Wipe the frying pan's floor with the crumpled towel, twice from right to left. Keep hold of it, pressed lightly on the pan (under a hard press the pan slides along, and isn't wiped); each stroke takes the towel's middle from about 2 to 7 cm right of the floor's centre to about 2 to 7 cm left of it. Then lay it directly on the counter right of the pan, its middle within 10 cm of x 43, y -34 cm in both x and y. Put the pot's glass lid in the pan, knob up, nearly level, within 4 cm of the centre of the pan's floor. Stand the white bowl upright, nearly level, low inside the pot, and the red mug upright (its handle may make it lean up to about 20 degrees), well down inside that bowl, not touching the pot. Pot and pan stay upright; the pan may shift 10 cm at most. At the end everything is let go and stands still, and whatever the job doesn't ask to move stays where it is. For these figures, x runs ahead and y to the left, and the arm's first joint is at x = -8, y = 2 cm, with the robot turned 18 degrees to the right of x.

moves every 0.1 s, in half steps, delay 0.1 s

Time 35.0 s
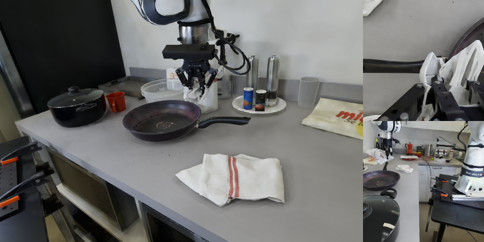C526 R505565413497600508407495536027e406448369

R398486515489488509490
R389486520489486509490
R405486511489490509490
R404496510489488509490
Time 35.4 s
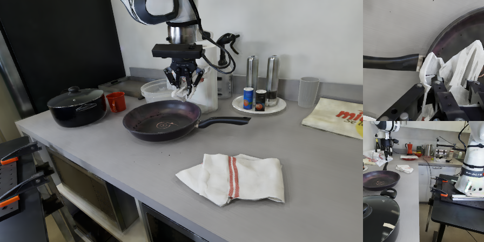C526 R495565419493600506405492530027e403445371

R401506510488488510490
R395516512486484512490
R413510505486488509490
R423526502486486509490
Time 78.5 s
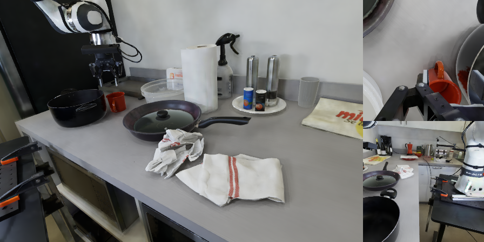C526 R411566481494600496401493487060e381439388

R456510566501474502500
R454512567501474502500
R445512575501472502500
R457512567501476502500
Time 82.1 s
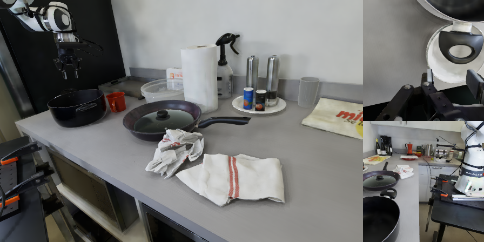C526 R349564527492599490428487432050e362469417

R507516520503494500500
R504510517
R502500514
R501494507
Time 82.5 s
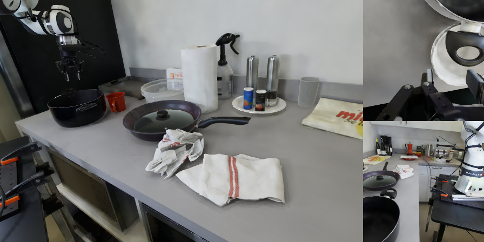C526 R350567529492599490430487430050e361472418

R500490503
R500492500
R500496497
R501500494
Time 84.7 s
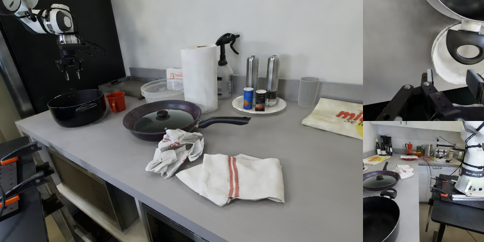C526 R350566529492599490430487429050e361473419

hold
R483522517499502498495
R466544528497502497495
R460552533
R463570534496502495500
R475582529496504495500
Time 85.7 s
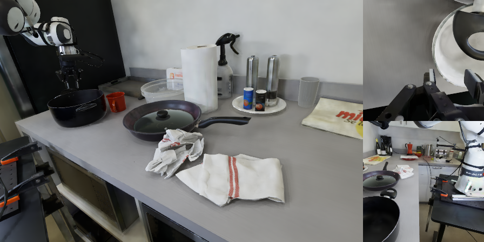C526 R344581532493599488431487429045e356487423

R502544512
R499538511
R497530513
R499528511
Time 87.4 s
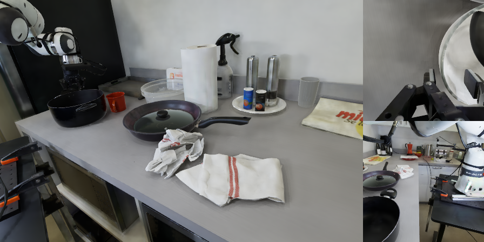C526 R344591532494599488430487430045e355493423

R499502506
hold
hold
hold
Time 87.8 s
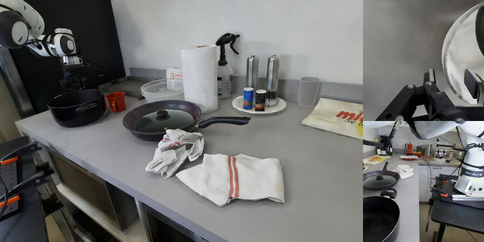C526 R344592533494599490430488430045e354495424

R500498497
R499498496
R501498494
R501500494
R501498494
R501498494
R501500494
R501500494
R499498496
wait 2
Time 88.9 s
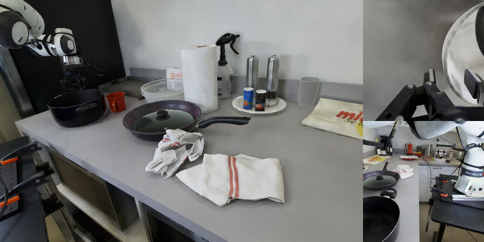C526 R344591533494599489430488430045e354495424

hold
R499498498500500500460
R499498498500500500460
R499498498500500500460
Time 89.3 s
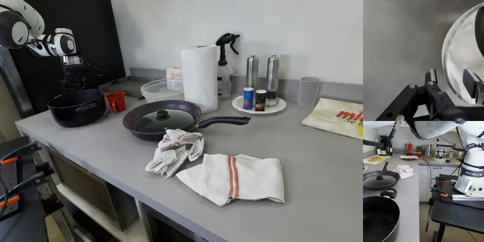C526 R344591532494599489430488430031e354495424

R499498498500500500469
R499498498500500500479
R498502501500500500488
R497508500500500500491
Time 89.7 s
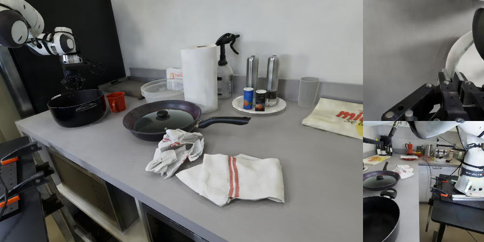C526 R344590532494599489430488430008e354494424

R497510500500500500492
R497510500500500500492
R497510500
R497510500
R497510500
R497510500
R497510500
R497510500
R497510500
R497510500
R497510500
R497510500
R497510500
R497510500
R480504498
R462498495
R435496484
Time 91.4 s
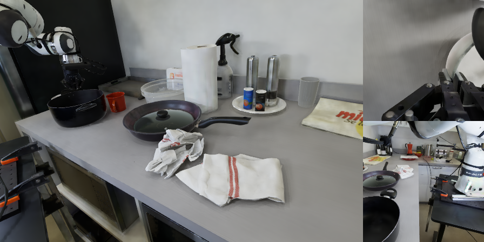C526 R343590532494599489430488430008e354493423

R414498472
R402498464501500502494
R401490460501500502494
R425464463501504502494
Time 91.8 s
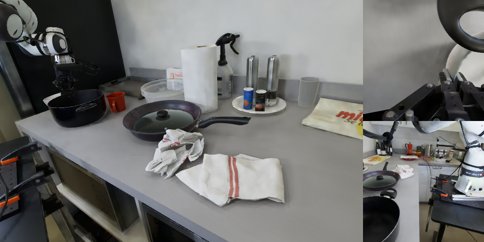C526 R331589529494599489430488430007e351488423

R450436469501508502494
R475396479503512503494
R493362488504514505494
R510338484504518507494
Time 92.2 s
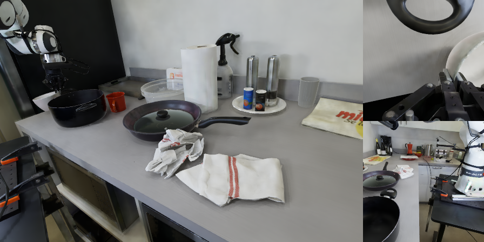C526 R325582526495599489426490433006e351478421

R522330474502522509494
R542358454499522511494
R555390441498520510494
R562418430498518510494
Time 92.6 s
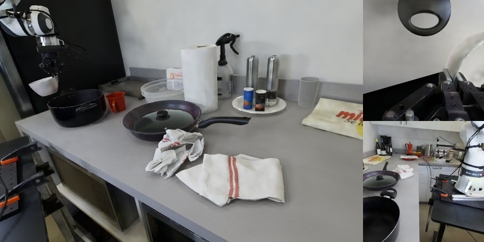C526 R331562525493599492420490441006e355464416

R565448428499516508494
R564464431502514509494
R564474433503514510494
R540476451505510509494
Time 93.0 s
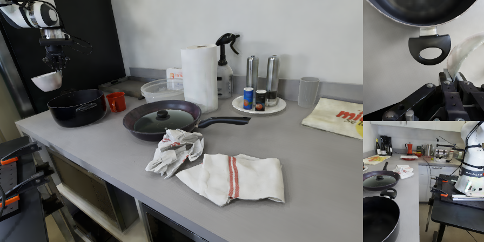C526 R344558515492599491416488448006e361453409

R540476454505508509494
R541474455506508508494
R550474451508508509494
R537472464508506509494
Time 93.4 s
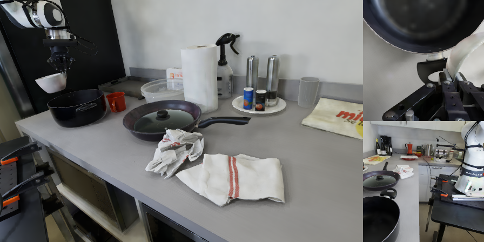C526 R352559508491599491413487453006e365447403

R545472463508506509494
R549472462508506509494
R558472457508506509494
R544472468509502508494
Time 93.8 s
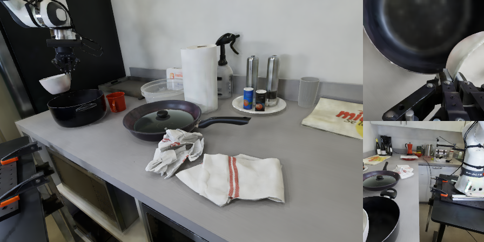C526 R361559501489599491410486458006e368443398

R548476467509504508494
R550482466509506508494
R559486461509508508494
R545484473511504507494
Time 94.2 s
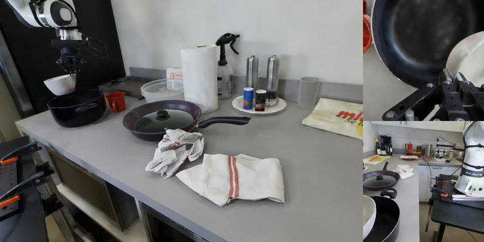C526 R370560494487599492408485463006e371440394

R542502478511506507494
R534520482511508507494
R537536482511510507494
R528554490509510505494
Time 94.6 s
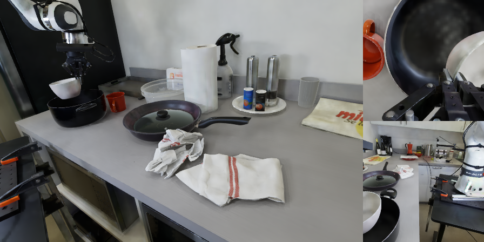C526 R378565488486599494406485469006e373439392

R518566500509510505494
R507574512509508508494
R499556521509506508494
R496550527508504506494
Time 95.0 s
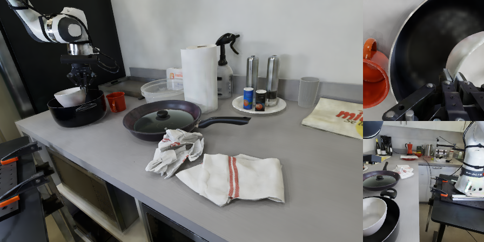C526 R381577484485599495405484473006e376441393

R497542531509502505494
R497536531508502504494
R499532530508502504494
R500526531507500502494
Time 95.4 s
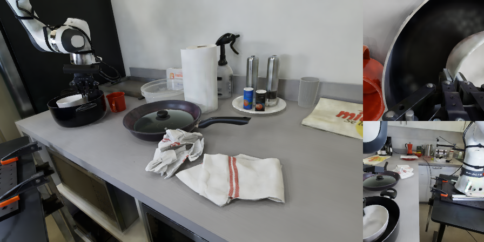C526 R380585484483599496405483474006e378445396

R500520531507500502494
R500514531508500501494
R500510531508498501494
R500508528507498499494
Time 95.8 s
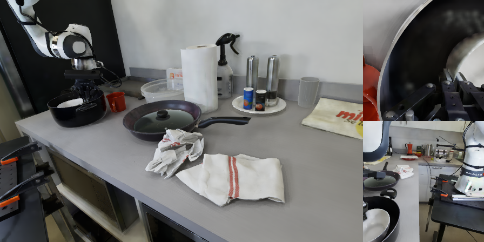C526 R380589484483598497405482475006e379447398

R499508524507498499494
R501506523507498499494
R501504523507498499494
R501504523507498499494
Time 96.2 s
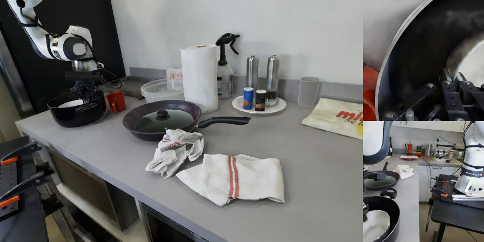C526 R380590484483598497405482475006e379448398

R501504523507498499494
R501504523507498499494
R501504520
R500504516
R499504511
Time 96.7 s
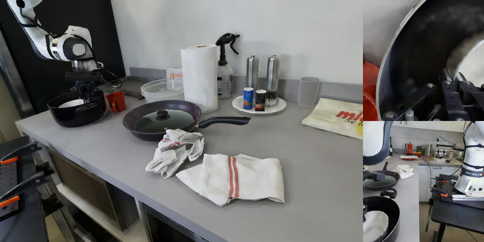C526 R380590485484599499405484474007e379448399

R501504510
R499504508
R501504507
R499504506
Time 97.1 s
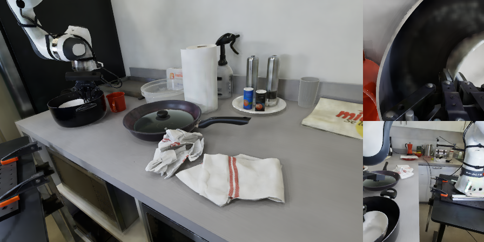C526 R380590486483599500405484473007e378448399

R500504503
R500504503
R501504502
R501504502
R500504500498500501520
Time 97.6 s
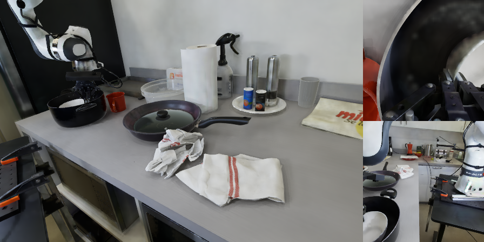C526 R380590486483599500405484473007e379448399

R500504500498500501520
R500504500498500501519
R499498498498500501509
R499492498
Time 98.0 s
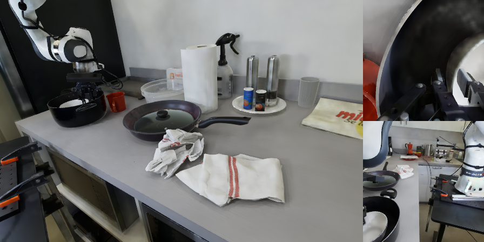C526 R380592487483599500405483474027e379449400

R499488498
R499488496
R498490494
R496490493
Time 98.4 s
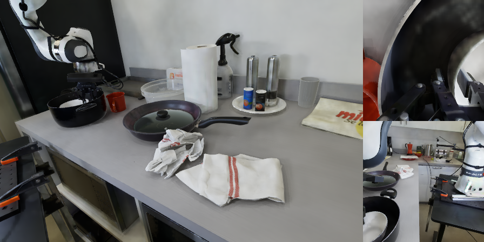C526 R380591487483599500405484474027e379449400

R496492493
R496492493
R496492493
R498494494
R498496494
R498500494
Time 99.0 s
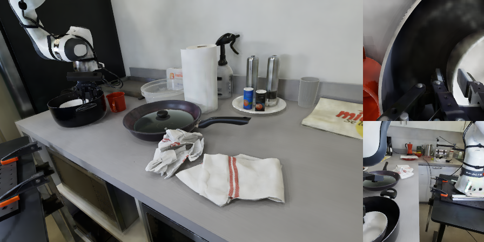C526 R380590487483599499405483474027e379449400

R499500496
R499502496
hold
hold
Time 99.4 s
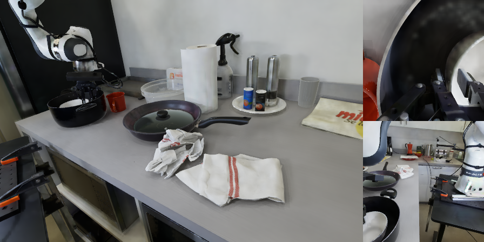C526 R380590486483598499405483474027e379449399

hold
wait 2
R501452502
R501404502502502499500
R528374508499510493504
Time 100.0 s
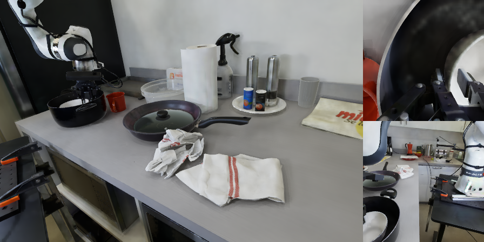C526 R380587487482598500405483474027e378446397

R556362514498518486500
R578402518497524484507
R592448522496524485500
R600490529494522487500
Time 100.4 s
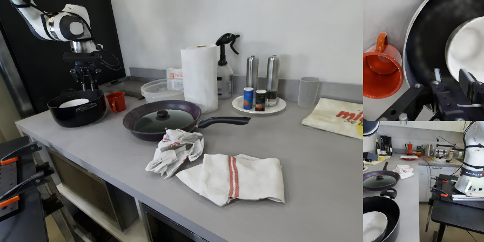C526 R388568489488599502403488480035e375440392

R581512529494518490500
R585522536495516488500
R588526543494516487500
R597526547494518487500
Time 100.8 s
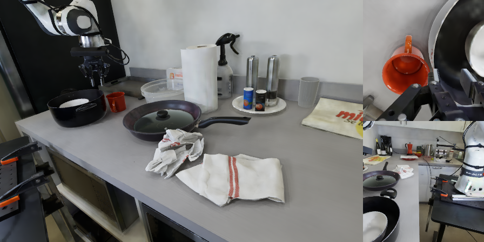C526 R399567491491600502401491487034e377441392

R584526545494516487500
R577526542495514488505
R569526539495512488505
R564524536495512488505
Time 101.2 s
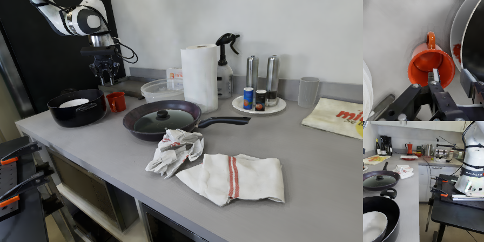C526 R409568495493600503400493493039e379444395

R558522532493510488500
R551522530494510490500
R544520528494510490500
R542522525494508490500
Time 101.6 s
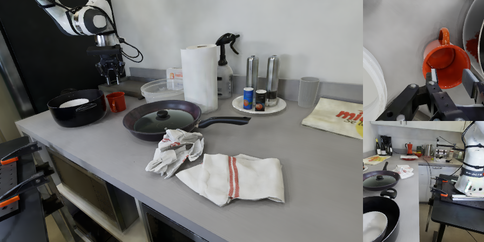C526 R415568497495600503400495496039e381447397

R539522522494508490500
R539522522494508490500
R538522520494508490500
R532520520494506490500
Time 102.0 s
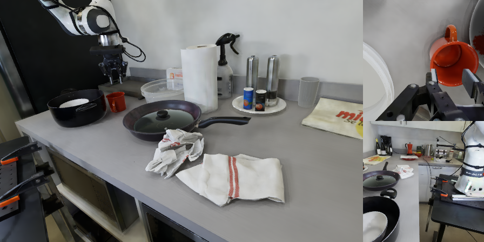C526 R418569498495600502400495497039e382449398

R528520518494506490500
R523520515494506490500
R520520515495506491500
R519520513495504491500
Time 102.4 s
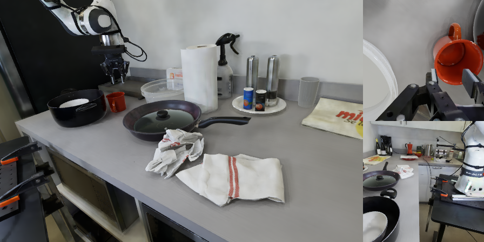C526 R419569499496600502400496498039e382450399

R519520513495504491500
R516518513496504493500
R512512511498504494500
R506504508
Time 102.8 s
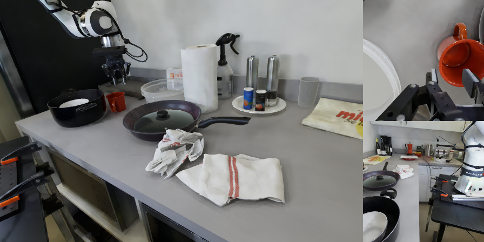C526 R420572500500600500400500500039e382452400

R505498503
R502494499
R500494497
R499496496
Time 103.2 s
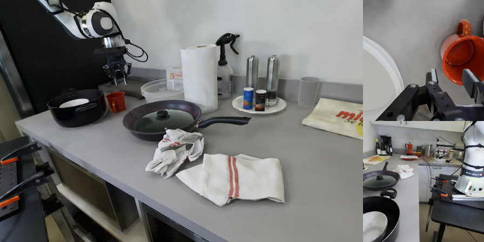C526 R421572501501600500400501501039e382453401

R496498495
R496498495
R496498495
R496498495
R496498495
R496498495
R496498495
R496498495
R496498495
R496498495
R497496497
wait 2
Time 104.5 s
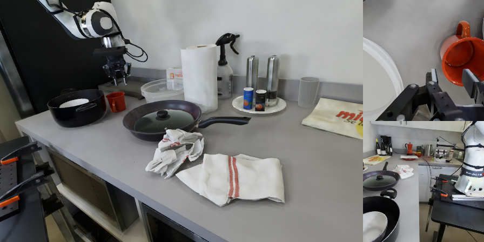C526 R421571501500600500400500500039e382453401

hold
hold
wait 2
R501532502
R500554503
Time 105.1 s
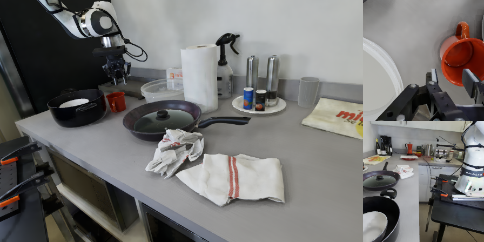C526 R421571500500600500400500500039e382453401

R501572504
R505578509
R509566514
R512556514
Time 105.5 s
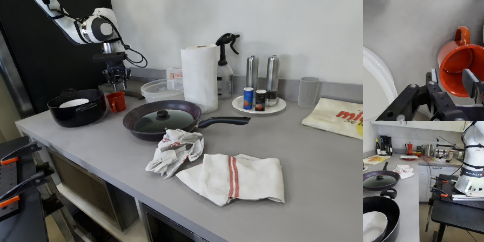C526 R419580499499600499400499500039e382455402

R514546514
R516540516
R517536517
R517536517
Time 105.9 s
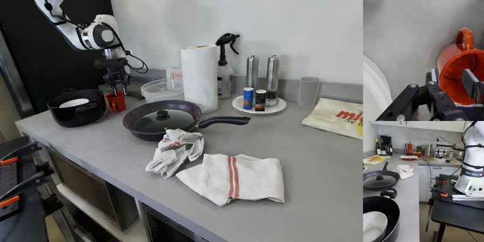C526 R419584499499600499400499500039e383457404

R517536517
R518536519
R518534519
R518528519
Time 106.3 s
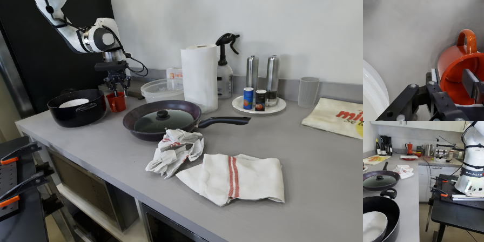C526 R418587498498600499400498500039e384459404

R519522520
R519518520
R519516520
R519516520
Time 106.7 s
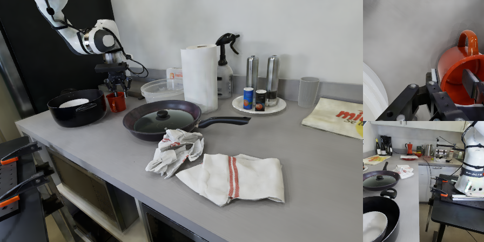C526 R419588498498600499400498500039e384460405

R519516520
R515516518
R510514512
R505508509
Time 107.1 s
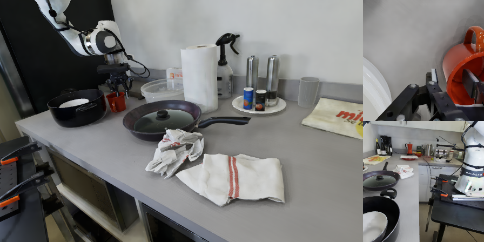C526 R421590500500600500400500500039e384461406

R501502504
R498496501
R497494500
R497494497
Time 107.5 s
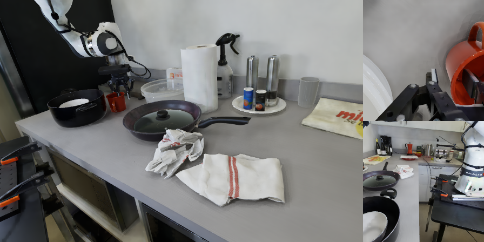C526 R421590501500600501400500500039e384463406

R498496494
R498496494
R498496494
R498496494
R498496494
R498496494
R498496494
R498496494
R498496494
R498498494
R498498494
R498498494
R499500496
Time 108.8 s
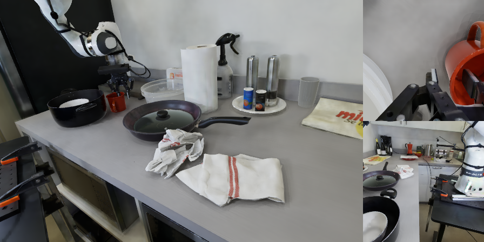C526 R421590501501600500400501500039e384462406

hold
hold
hold
hold
R500500500498500501461
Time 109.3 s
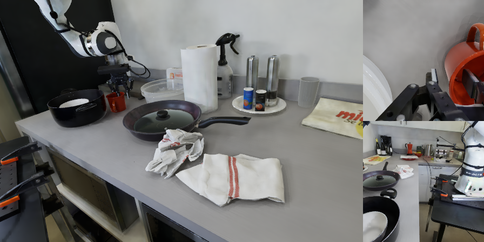C526 R421590501500600500400500500039e384462406

R500500500498500501461
R500500503500500500464
R501498504501500502474
R501498504501500502484
